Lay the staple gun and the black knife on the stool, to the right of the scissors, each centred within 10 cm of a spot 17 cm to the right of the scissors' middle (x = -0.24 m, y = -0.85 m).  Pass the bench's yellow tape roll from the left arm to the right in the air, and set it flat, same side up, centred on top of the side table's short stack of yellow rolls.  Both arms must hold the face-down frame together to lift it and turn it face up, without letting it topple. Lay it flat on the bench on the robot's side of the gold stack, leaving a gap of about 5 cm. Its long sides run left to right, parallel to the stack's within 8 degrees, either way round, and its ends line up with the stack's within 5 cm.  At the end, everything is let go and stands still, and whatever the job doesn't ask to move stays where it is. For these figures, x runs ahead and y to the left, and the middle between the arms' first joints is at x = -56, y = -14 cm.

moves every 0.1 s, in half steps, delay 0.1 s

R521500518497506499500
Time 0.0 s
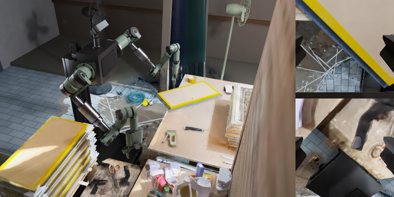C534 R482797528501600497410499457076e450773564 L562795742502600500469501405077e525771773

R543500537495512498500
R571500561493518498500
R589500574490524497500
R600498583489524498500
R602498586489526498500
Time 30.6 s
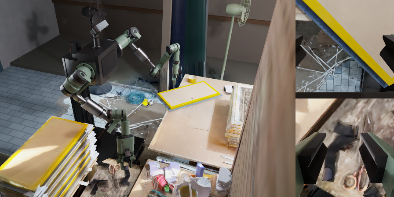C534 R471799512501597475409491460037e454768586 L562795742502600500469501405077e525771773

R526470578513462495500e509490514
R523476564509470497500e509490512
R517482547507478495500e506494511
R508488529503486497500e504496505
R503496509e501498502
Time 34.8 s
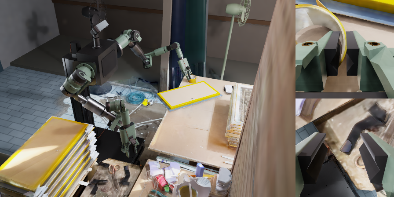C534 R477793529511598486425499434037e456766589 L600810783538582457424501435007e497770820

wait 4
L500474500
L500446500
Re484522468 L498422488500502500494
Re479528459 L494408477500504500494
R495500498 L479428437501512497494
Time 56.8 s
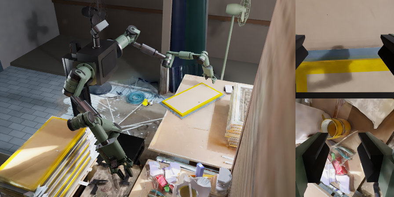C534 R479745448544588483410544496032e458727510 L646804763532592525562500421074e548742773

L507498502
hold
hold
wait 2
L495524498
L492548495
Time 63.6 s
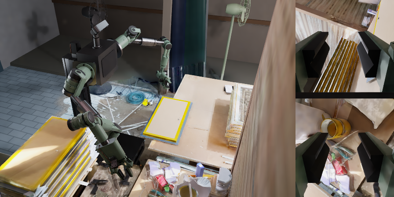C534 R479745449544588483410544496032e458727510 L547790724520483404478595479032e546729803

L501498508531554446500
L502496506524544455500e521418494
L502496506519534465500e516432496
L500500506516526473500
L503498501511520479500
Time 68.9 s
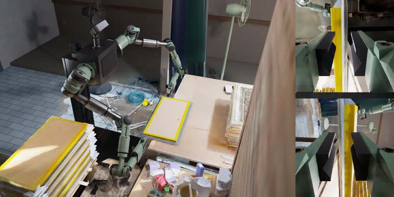C534 R498814582531515594505401514017e468756564 L545814724469514406504599514017e551730788

R501502504 L499500496
hold
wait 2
R505506519 L496502484
R512510538 L492504471
R513508542 L490504467
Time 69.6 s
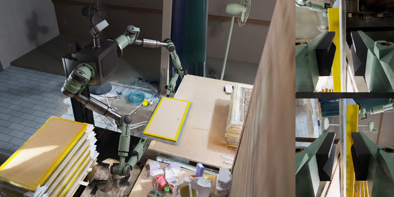C534 R499816587531515594505401514017e468756567 L544815721469514406504599514017e552730786

R512506538 L491504469
R508504521502500499482 L492504471
R503500508502500499482 L491504476
R500500500500500500490 L495502487500500500483
R500500500500500500495 L499500496500500500483
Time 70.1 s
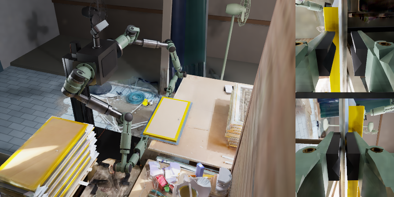C534 R501817592531514594504401513006e468756571 L542816714469514406504599514014e553730783

R500500500500500500495 L499500498500500500490
R500498500500500500495 L500500500500500500495
L502500499500500500495
L500500500501500502495
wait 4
R500490500500500494495 L500488500498500494495
R500478500498500488495 L500478500496500489495
R500468500494500477495 L502468499491500476495
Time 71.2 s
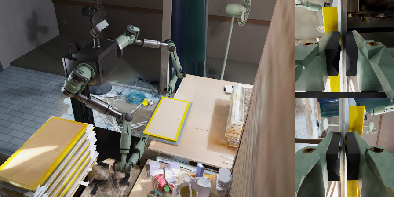C534 R501816591532514594504401514006e468756572 L542815714469515406506599514005e553728783

R503462501491500469495 L502462499488500468495
R503458501486500461495 L504458501488500460495
R502456499484500455495 L503456501485500452495
R501456502483500447495 L502454499481500447495
R501458502481500441495 L502454499479500442495
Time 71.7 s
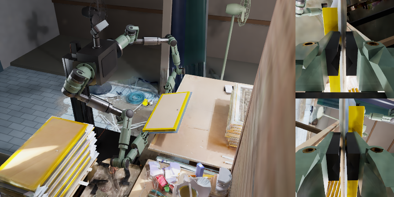C534 R501805591537513592470408525006e469755579 L542806714474514405539592503005e555718790

R501460502479500437495 L502456499479500435495
R500462500478500434495 L502460499477500432495
R502470499478498429495 L504468499472504429495
R504478501480496427495 L506476500471506427495
R512486498478490423495e490514484 L512486498471510425495
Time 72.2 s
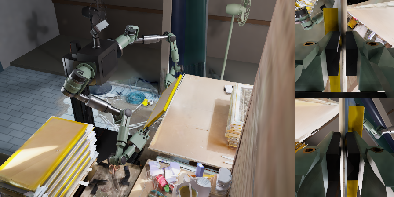C534 R502795591542507590424449540006e466758583 L543796713478507403585551485005e553713798

R516494496478486421495e492514473 L516494498470514424495
R524498496476482423495 L523498494470520424495
R530500494473480425495 L527498492472524423495
R535500491469478426495 L533498492478524423495
R537502491467478427495 L539500490480524422495
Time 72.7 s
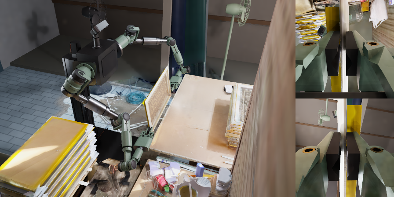C534 R507794590530502596407524528006e464761577 L550795713465503407591477465006e553720793

R541502489464478430494 L545500488485524423495
R545502488462480435494 L545500488489524423494
R549502489459482440494 L551500488494520425494
R549502489458486443493 L553500487497518429494
R551502488458490449493 L555498488499514432493
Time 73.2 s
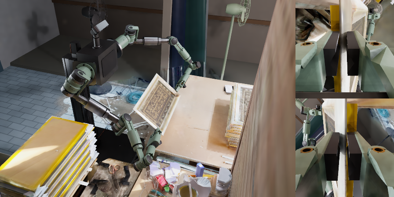C534 R518795587518522596439579493008e466758570 L561796710453524415543422454008e556713786

R552502490460492453492 L557496486499510439493
R550504490464494460492 L555500487500506447493
R548508491468496465492e493510515 L553504487499504451492
R546514492475500471492e488516509 L550512490501504461492
R542520491481500477492 L545514490500502470492e508484474
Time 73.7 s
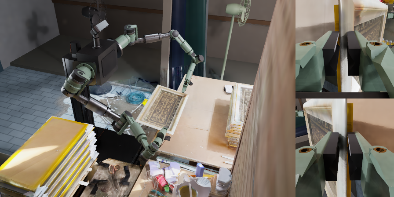C534 R531796585526545586474589461009e467757574 L576797707465546418495412453009e558700787

R536524493490500484491 L540520492499500481492e508504463
R533524492495500491491 L536522489498500490492
R528526494 L525528493
R520528497 L519528495
R512528498e491512480 L511528496
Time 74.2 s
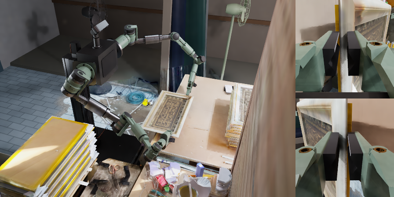C534 R540803583530548582483587454009e466758572 L585803706470550418484413453009e559704781

R508528497e487514481 L506530498
R503526497 L502526499
R502522499 L498524501
R500518500 L497520499
R500514500 L497516499
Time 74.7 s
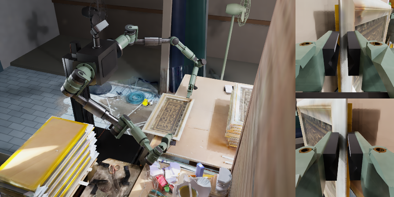C534 R541810583530549582483587454009e464760569 L586809705470550418484413453009e558712777

R500508500 L500508500
hold
hold
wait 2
R500500500500502500514 L500500500500500500514
R500500500500502500510 L500500500500500500511
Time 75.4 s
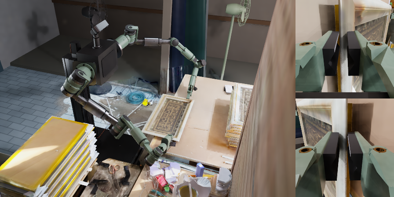C534 R541811583530549582483587454009e464760568 L586811705470550418484413453009e558714777

R500500500500500500509 L500500500500500500510
hold
hold
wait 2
R493488481 L506490517
R487478464 L512480534
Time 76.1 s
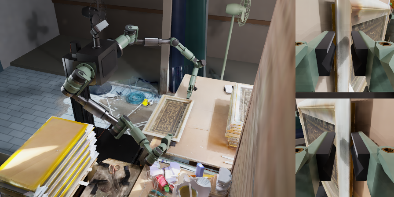C534 R541811583530548582483588455017e464760569 L586811705470549418484413453018e558713777

R466476472500500500482 L495476540500502500482
R447480488500500500482 L477478542500500500482
R418486521501500502490 L439484537502500499490
R397490544 L410486533
R384494557 L395484532
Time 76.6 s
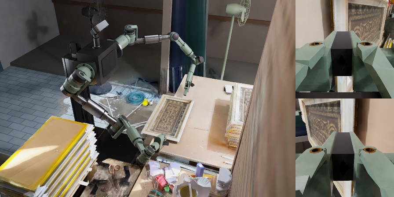C534 R524804582531548582483588455000e457766576 L574805715469550419483413453000e557701789

R382494556498500501500 L391486533
R382492556e421548569 L389486534e481442558
R382492556e414546561 L389486534e479448552
R389500557 L391486529
R397504561 L389490528502498499500
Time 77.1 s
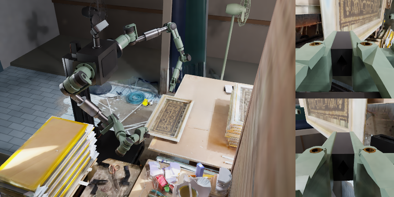C534 R497802594531549581483587454000e440776593 L547802723469550419483413453000e553689804

R432526565 L403506503
R463550567 L420520480e504510494
R484550557 L439536461e522528460
R493542545 L451544448
R500522523 L463538452
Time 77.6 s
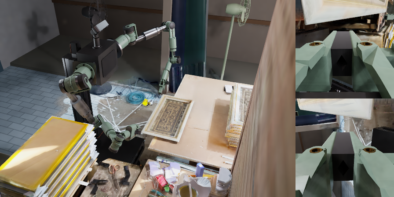C534 R485810610531549581483587454000e416784601 L526807719471550419482414453000e551689808

R498508505 L470532464
Re480512480 L484516480
Re480510480 L494506496
hold
hold
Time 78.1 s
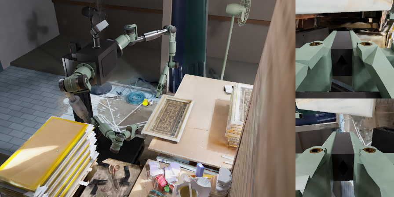C534 R484812611531549581483587454000e411786599 L521812713470551419483414452000e553696803

hold
hold
hold
hold
hold
